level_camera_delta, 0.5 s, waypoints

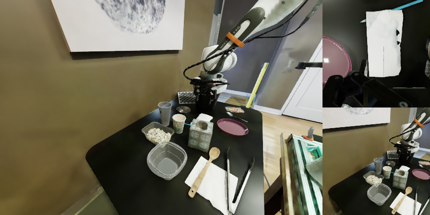R 286 321 672, 2 100 1, -71 1 71, 84. Camera 499, -2 46 89, 100 3 0

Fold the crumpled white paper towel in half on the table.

R502496493499499502501
